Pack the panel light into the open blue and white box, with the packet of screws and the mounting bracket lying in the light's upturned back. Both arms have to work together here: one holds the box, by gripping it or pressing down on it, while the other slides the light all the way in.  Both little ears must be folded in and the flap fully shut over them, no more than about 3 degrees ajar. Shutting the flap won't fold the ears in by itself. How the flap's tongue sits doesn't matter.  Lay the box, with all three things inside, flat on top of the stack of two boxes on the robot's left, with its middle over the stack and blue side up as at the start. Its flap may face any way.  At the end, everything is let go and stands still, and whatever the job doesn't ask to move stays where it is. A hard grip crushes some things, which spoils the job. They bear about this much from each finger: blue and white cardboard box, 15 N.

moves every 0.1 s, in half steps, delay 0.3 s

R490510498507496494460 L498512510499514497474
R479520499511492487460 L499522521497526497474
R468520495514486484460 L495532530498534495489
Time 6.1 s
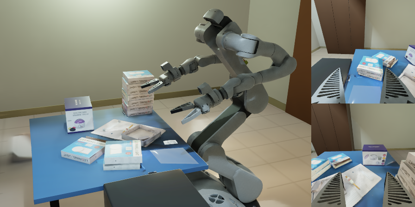C520 R480660760414537465464504593119e635610800 L521658642412535467464497593119e676607696

R464522493517486483467 L494532534498538495500
R461520490517486483475 L494534534497540497500
R459518489517484483495 L494534534497540497500
R457516491516484485500 L493532531497540497500
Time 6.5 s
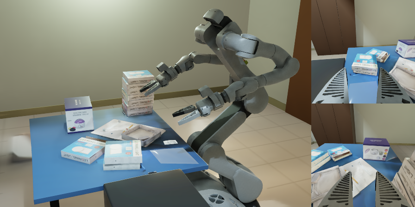C520 R476666761421549464459500591057e626623803 L521663646409537483481500598092e677607689

R454514492518486485500 L493530531495540496500
R456518497515484488500 L493530531495538496500
R468510505515492488500e339480631 L493516519499522497500
R467516509519492483500e319450638 L494516517499524497500
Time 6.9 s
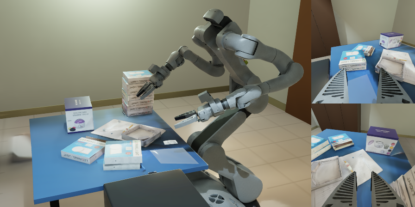C520 R470672759433564462449497586041e599644809 L521670652409540508509502600092e676609675

R462524512525490479500e294434627 L497526526497534497500
R451526518529486474500e274418611 L494530528495538496500
R440528525533484474500e267398596 L492528527495538496500
R431528530536484473500e274376577 L492528527495540496500
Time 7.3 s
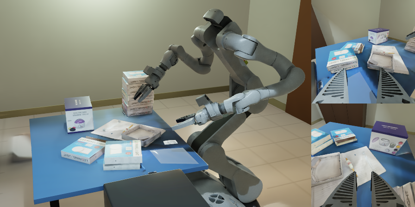C520 R467677756440570461442496582041e576644824 L521676658414543525529503596092e672612663

R422522538536486477500e297364555 L494528528495540496500
R415510539531488486500e335372525 L492528527495540496500
R421500524523490489500 L492528527495540496500
R431498507519488488500 L492526523494540498500
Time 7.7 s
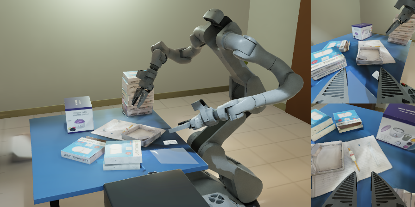C520 R464686754460585466432497573041e545632837 L521683664425547546554503584092e663615647

R428494499517488489500 L492528521494538498500
R427490490515488488500 L491528518494538498500e407484421
R423488495514488490500e397416450 L490528516492538497500e399476421
R420486496516488491500e401408445 L491526512492538497500
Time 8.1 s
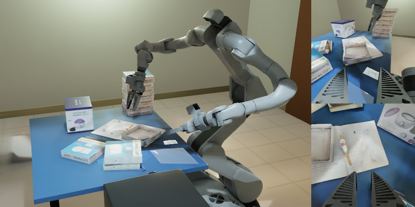C520 R457694759476595479425495566041e520617835 L521689671443551564575502566092e649617633

R431476492510492495500e428428457 L489510502494524500500
R430472487510492497500e437438451 L482504498495518502500e437480464
R440480484507492498500 L495514509496522499500e432478464
R457490484506492496500 L490510498496520501500
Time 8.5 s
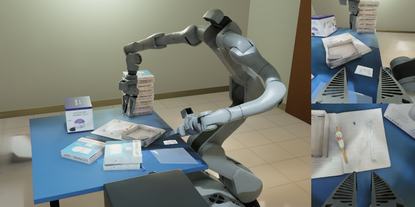C520 R452700760490599489419498559041e504607827 L522696677462554575589501545092e632616621

R477500492507494494500 L484502496497514501500
R479496492506496496500 L489504500497512501500e456486482
R483498494503496497500 L490504503497510501500e458478480
R484500496503496497500 L488500491495508502500
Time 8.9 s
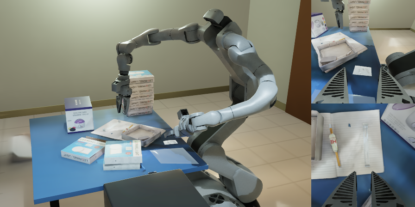C520 R444699759494600494416499555041e495599818 L522699679473555579595500532092e621614616

R487504495503496497500e481468476 L489500496497508501500
R487504495504496495500e480462473 L496504501498508499500
R473488486503496499500 L493504502500508500500e468486488
R479490488 L496502501e471476485
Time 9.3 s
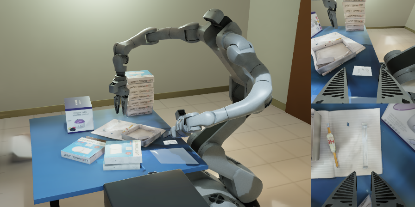C520 R442701759499600498415500552041e492596813 L521700680479557580597500526092e614613613

R493496495 L486492486
R496498501e497486501 L492494493
Re497486501
R491494495
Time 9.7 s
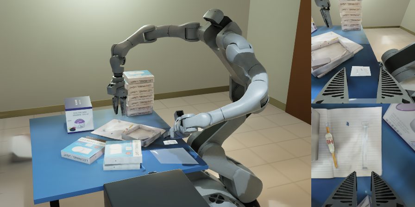C520 R440701758501600499414501550041e489592809 L521701681483557581598499521092e609612612

hold
hold
hold
hold
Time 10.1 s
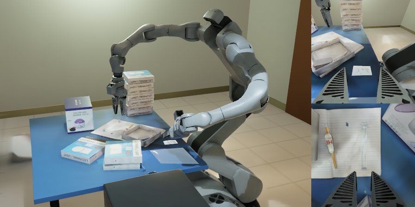C520 R439701758500600500414500550041e489591808 L521701681483557580598499521092e609611612

hold
hold
R498518499 L494516521
R498534499 L489528536499498502500
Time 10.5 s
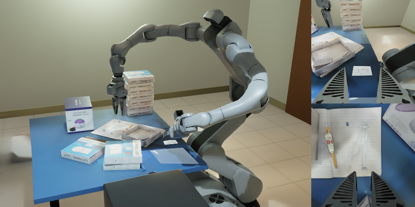C520 R440701758500600500414501550041e489591808 L521701681483557580598500521092e609611612

R501540503 L488528538
R502538505 L493524531e485508501
R503534503e498496495 L495524526e481504499
R504530501e496492494 L486514514
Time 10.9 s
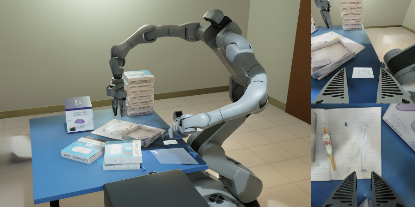C520 R439704757500600499414500551041e488592808 L519704685482557580598500522092e608613613

R490510492 L490510509
R494508493 L496514505
R502510501 L500516500
R503512503 L500516500
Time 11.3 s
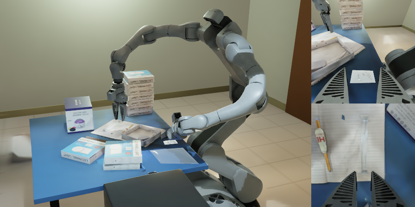C520 R439711758501600500414501550041e488592807 L518708690482556580598500522092e605615613

R505512504e498490499 L500516500e489496496
R505512504e496488499 L500514500e487494495
R493502495 L492508493
R493502495 L495508496
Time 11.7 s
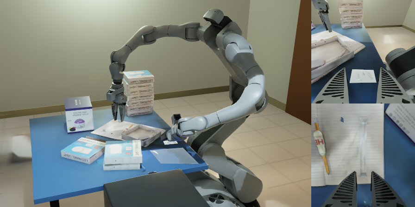C520 R439712758500600500414501551041e488593806 L518711691482556580598500522092e605617614

L500506500
R502504501
R504504501
R504504501
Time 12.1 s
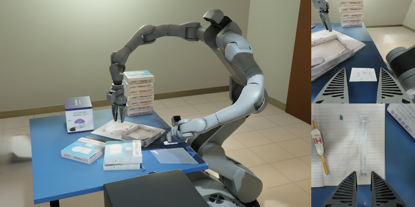C520 R438713758500600499414500550041e488591805 L518712690481557580597500522092e603616613

R504504501
R504502501
hold
hold
hold
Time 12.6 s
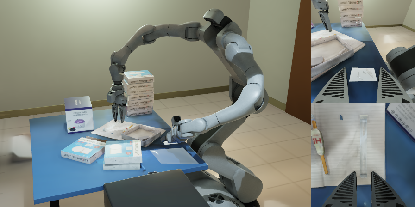C520 R439713758500600500414500550041e488592805 L518712690482557580598500522092e603616614

R502500501500500500494 L500500500498500499494
R500500500500502500494 L500500500498500499494
R500500500500502500488 L500500500501500498488
R497500501500500500488 L499500497500500500488
R498498499500500500488 L498498499500500500488
R498498499500500500488 L499498502500500500488
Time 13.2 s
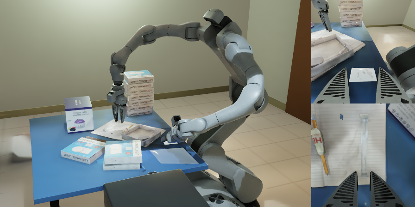C520 R439714758500600500414500551033e488592805 L518713691482557580598500522085e603616614

R498498499500500500489 L500500500500500500488
R498498499500500500490 L500500500500498500488
R498500499500500500494 L500500500500500500488
R500500500500500500494 L502500501501500498488
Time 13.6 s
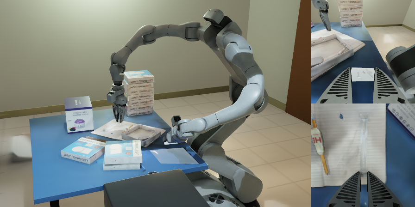C520 R439714758500600500414501551018e488592805 L518713691482557580598500522064e603617614

R500500500500500500494 L500500500500500500494
R500500500500500500504 L500500500500500500494
R500462500 L499464502500500500494
R500426500 L499426502500500500504
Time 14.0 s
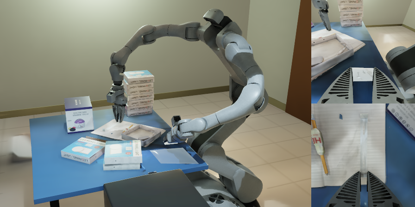C520 R439714758500600500414501551018e488591805 L518713690482557580598500522059e603616613

R508414484497506501500 L501414498500490500500
R519422471496512501500 L507422498499482497500
R535456462496518499500 L518464498499478496500
R544484454496524499500e498486499 L520498499499478497500e539454497
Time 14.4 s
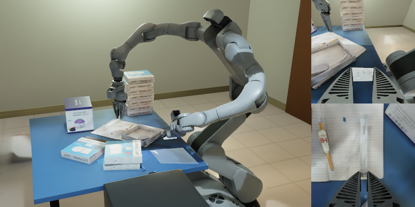C520 R440705757501600500414501551018e487588807 L516702691480557580597501524060e605610611

R550502457497522497500e499486502 L519510501499478496500e537472503
R538496450494522500500 L524514509500478494500
R540496444494524500500 L523514508500476494500
R542500454496524499500 L519512507501478496500e516466504
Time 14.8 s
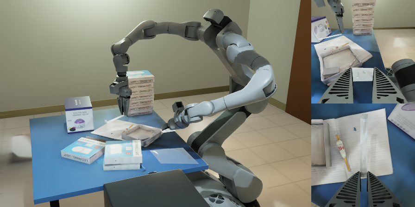C520 R449698749503600497422504563018e487585808 L514693689466557575592503539060e612597609

R543500452496522499500 L519510507501478496500e519474505
R546500449494524498500 L524514511502476494500
R546502451495524496500 L533520514503478492500
R545502453495524496500 L534522517503478492500e558522515
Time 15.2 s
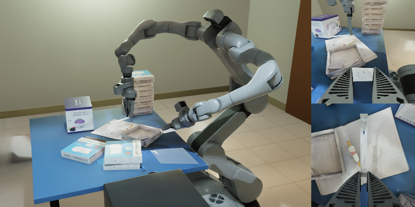C520 R457698739503600493434508574018e488584809 L513693688453557568584503555060e616590609

R548502450494524498500 L529518515505476493500e582544521
R551504453497524497500 L512508507503474497500
R553506453497524497500 L506504502501476498500
R554508452495524496500 L508504503501476498500e567538531
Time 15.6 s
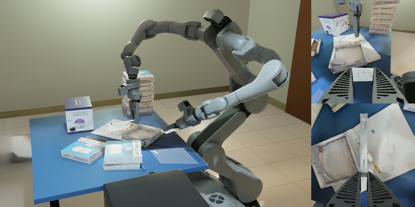C520 R466697729504599488447512584018e488584809 L515694689444557560574502568060e622589611

R556506452495524496500e495494490 L508502503501476498500e568544536
R552504451495524496500e494490483 L500498500502474501500
R544498450496522499500 L501500503502478501500
R539498459496518499500 L503502503500482500500
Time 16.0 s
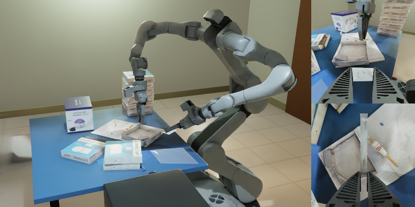C520 R477698719504599484463516591018e488586809 L516695689435558549561501579060e635596616

R534502470497514497500 L502500501500484500500
R521502484499508497500 L502498501500492500500
R517502487501508498500 L502500501500494500500
R521502484499508497500e494494487 L500500500500492500500
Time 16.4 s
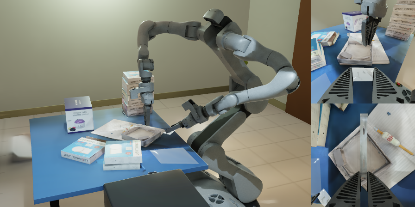C520 R485698710503598481476519595018e487585806 L515695689428557539548500588060e642600620

R521502484499508497500e496494488 L501500503500490500500
R513500488500506500500 L502500501498492499500
R510500489500506500500 L500498500
R512500491 L500498500500496500500
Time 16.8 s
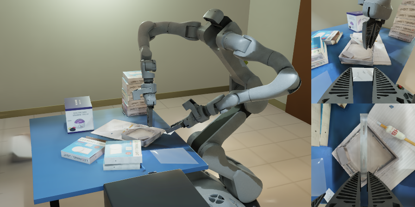C520 R488699707503598480481520596018e486586805 L515695689426557535543500590060e644602621

R511500493499504497500
R511500493 L499500502500496500500
R511502493499504497500 L501500503500494500500
R511502493500504500500
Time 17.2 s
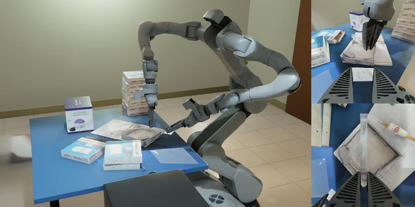C520 R490699705502598479484521597018e486586803 L515695688425557532539500592060e645603622

R508500496 L498498499
R505500498 L499500497
hold
hold
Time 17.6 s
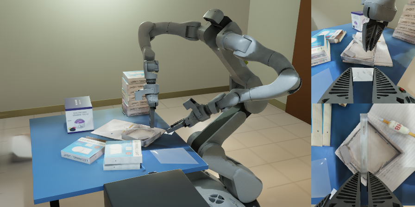C520 R491699704502598479486521597018e486586802 L516695689424557530537499593060e645604623

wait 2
R501518503
R501532503
R501536503
R501532503
R499522502501502498500
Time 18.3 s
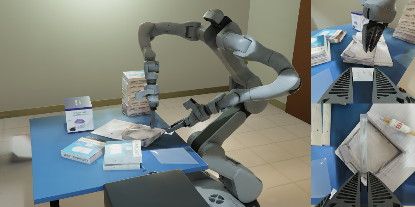C520 R492700704502598479487521597018e486587802 L516695689424557530537500593060e646604623

R501520504
R501518503
R503516503
R501516503
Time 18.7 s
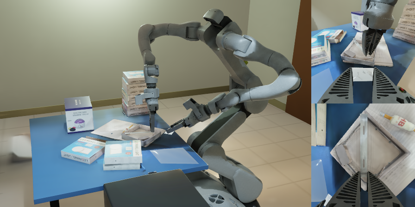C520 R491705704502598479488521597018e486590801 L516695689424557530537500593060e646604623

R501516504
R501516504
R501512503
R501508503
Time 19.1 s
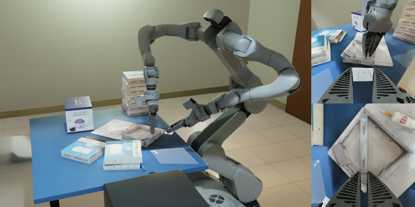C520 R492707704503598479488521597018e486591800 L516695689424557530537500593060e646604623

R499504502
R499504504
R499504504
hold
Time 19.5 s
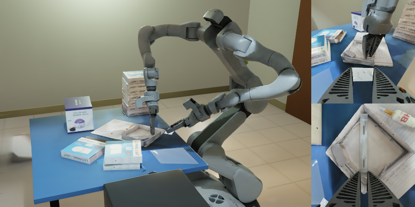C520 R492709704503598479488521597018e486592800 L516695689424557530537500593060e646604623

hold
hold
R500500500500500500514
R500500500500500500505
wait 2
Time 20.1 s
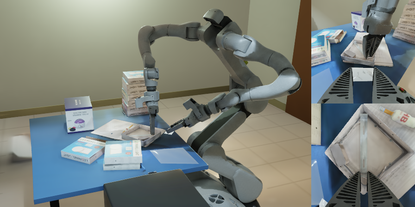C520 R492709704503598479488521597019e486592800 L516695689424557530537500593060e646604623

hold
hold
hold
R497470501499498502500
